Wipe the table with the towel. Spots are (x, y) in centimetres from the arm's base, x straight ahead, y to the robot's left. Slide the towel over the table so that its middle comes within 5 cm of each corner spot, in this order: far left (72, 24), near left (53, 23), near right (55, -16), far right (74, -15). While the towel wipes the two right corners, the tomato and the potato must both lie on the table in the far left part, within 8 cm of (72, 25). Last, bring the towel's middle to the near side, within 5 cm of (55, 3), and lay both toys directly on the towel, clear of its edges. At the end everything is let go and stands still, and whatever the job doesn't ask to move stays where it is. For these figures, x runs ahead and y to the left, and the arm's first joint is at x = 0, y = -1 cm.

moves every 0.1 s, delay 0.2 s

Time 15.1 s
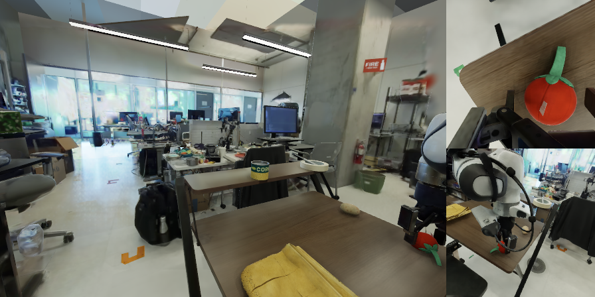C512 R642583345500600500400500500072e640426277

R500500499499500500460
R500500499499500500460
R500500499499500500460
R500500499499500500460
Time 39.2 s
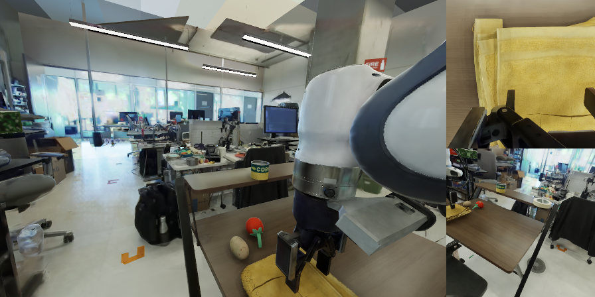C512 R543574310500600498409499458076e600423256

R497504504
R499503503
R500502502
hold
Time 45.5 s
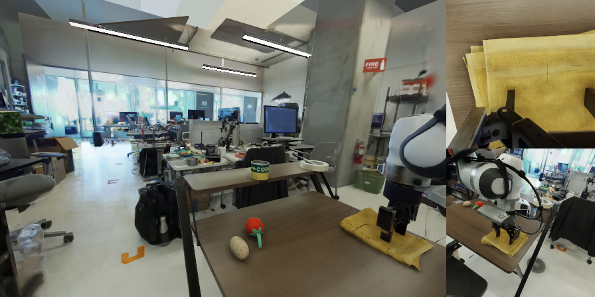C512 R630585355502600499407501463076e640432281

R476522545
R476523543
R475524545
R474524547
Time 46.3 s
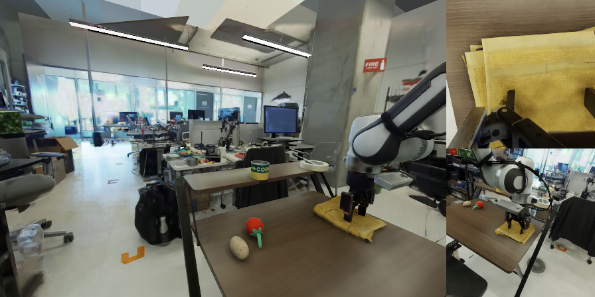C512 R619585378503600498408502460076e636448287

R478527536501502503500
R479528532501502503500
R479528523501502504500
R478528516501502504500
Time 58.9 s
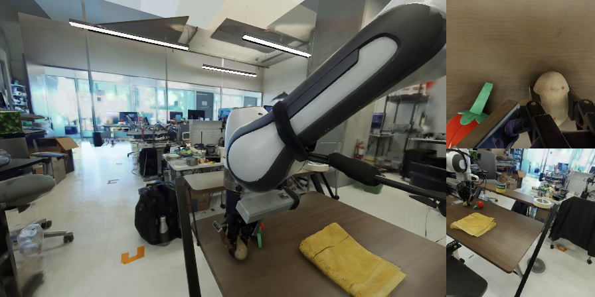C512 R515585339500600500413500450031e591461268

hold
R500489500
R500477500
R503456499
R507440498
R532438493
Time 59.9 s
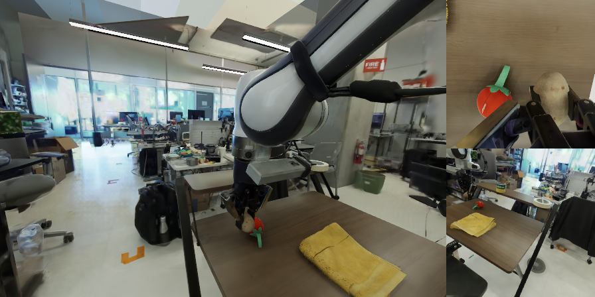C512 R522566341499600501413500451031e596443266

R600496478
R596496478
R593494480
R586494482
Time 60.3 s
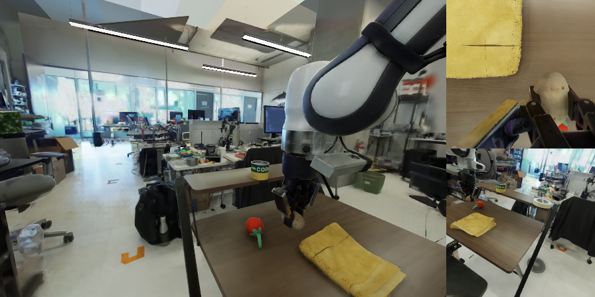C512 R552564337500600499413500451031e609425265

R579495485
R563506489
R549518492
R528529497
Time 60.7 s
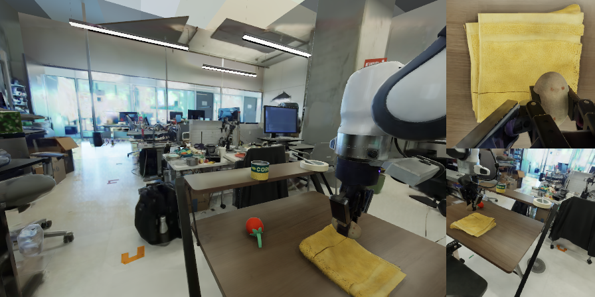C512 R580565332501600498413500451031e620416263

R513537501
R500536506
R493536510
R491528512
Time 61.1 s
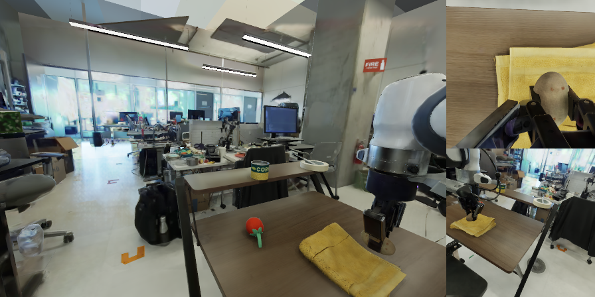C512 R592571328500600498413499451031e624416265

R490521515
R490514517
R490509518
R490507518
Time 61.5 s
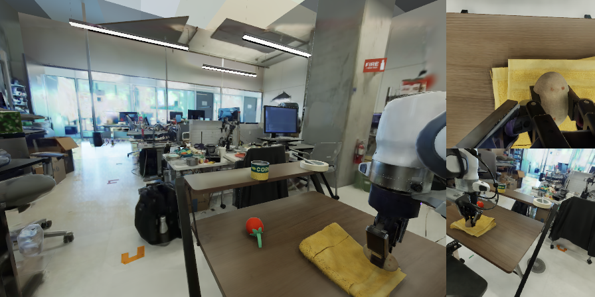C512 R593578326500600498413499451031e622419268

R490507518
R490507517
R491506515
R493505512501499500531
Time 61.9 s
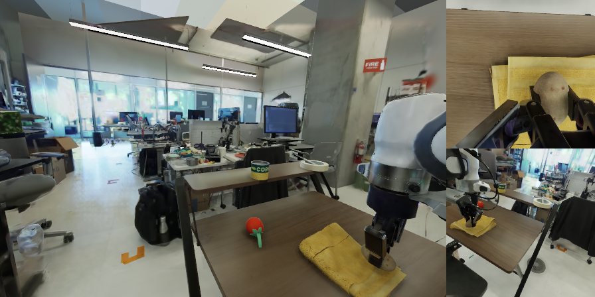C512 R592579327500600498413499451031e622420269

R494502508501499500531
R497500504500500500531
R499498501500500500525
R501497499500500500516
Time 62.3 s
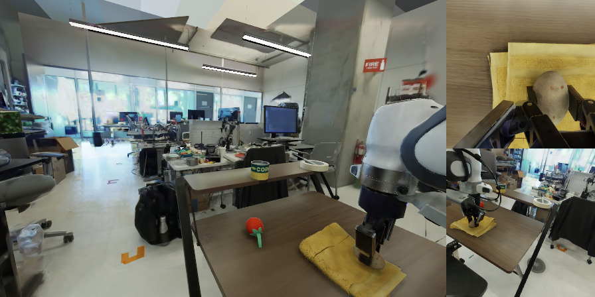C512 R590581330499600499414499450041e621423270

R502497498500500499507
R502498498
R501498497
R501497497
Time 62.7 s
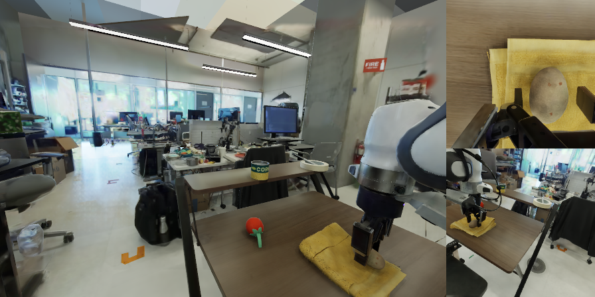C512 R590581331499600500414499449062e621423271

R501497497
R502498498
R502498498
R502497498
R501497497
R501497497
R501498498
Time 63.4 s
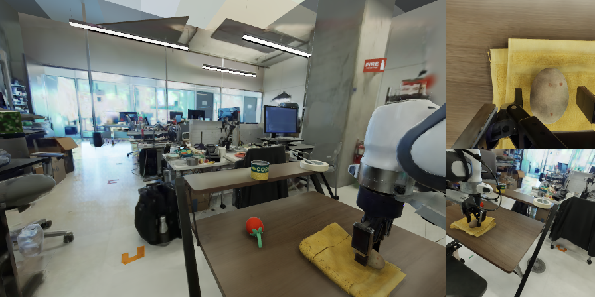C512 R590581331500600500414500449062e620423270

R500499498
hold
hold
hold
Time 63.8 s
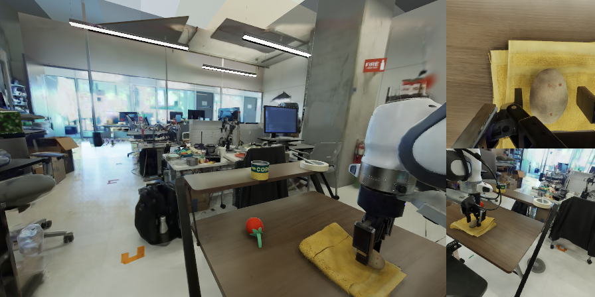C512 R590580330500600499414500449062e621423270

hold
hold
hold
R500486501
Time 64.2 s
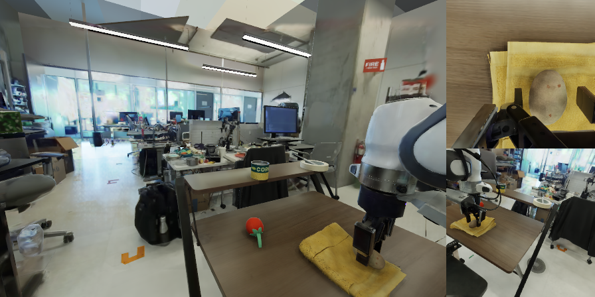C512 R590580330500600499414500450062e621422270

R500471501
R488454506
R476442509
R454453518500501501504
R435469526501503501500
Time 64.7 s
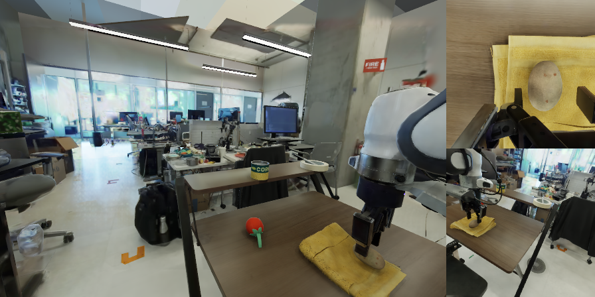C512 R589573332500600499413500450062e621419267

R422489534501504501512
R416505539501505501509
R414515544500505501516
R414521548500505501509
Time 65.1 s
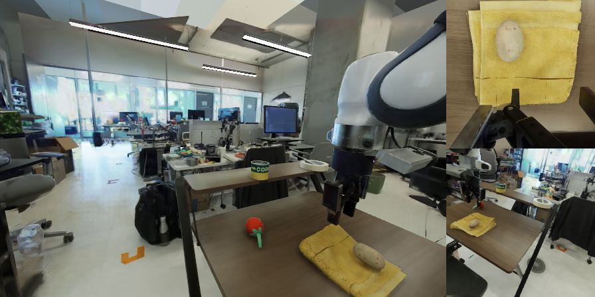C512 R572559337500600501412500452072e618416262

R416523551500505501512
R416524551501506501505
R428531546501506501500
R439538540501506502500
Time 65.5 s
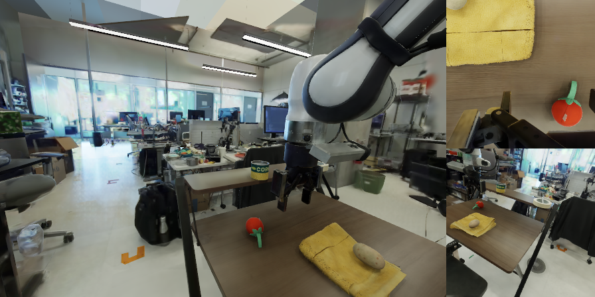C512 R548559347499600502410500456087e608428266

R459543531501504502500
R475543524501503501500
R487534518
R493523514
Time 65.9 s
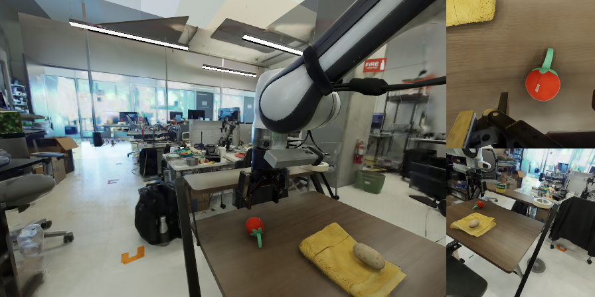C512 R532565355499600503408500460089e600443270

R495514511
R497509509
R497507507
R497505506
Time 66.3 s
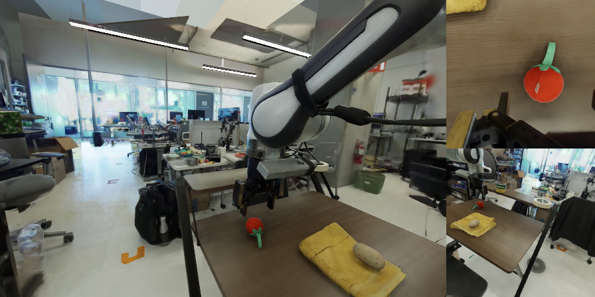C512 R530571357499600503408501461089e598451272

R497502503
R498500502
hold
R501498499
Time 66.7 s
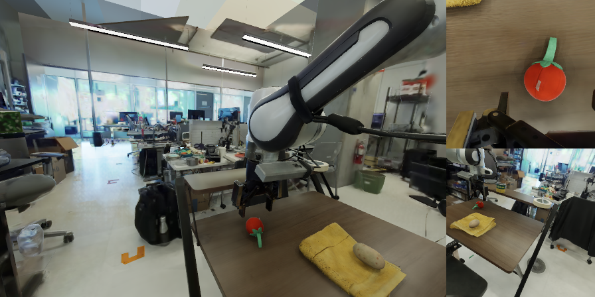C512 R529572359499600504407500462089e598454272

R501499499
R501499498
R501499498
R501499498
R502499498
R502499499
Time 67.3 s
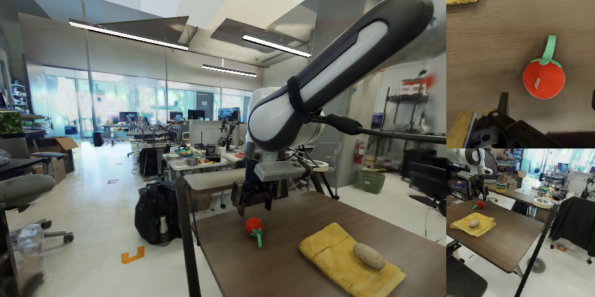C512 R529572359498600504408500462089e597455272

R502499499
R502499499
R502499498
R501499498
R501499498
R501499498
R501499499
R501498499
R501498499
hold
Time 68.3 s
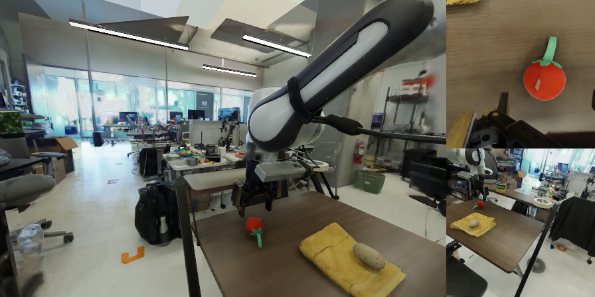C512 R529573359499600503408500461089e597455272

hold
hold
hold
hold
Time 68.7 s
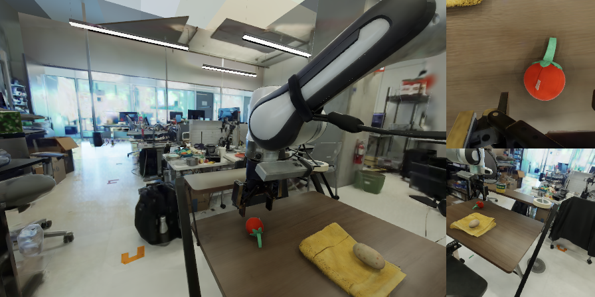C512 R529572358499600503408500461089e598454272

hold
R498509500
R498517499
R497524499
R496529501500500501500
R494530503
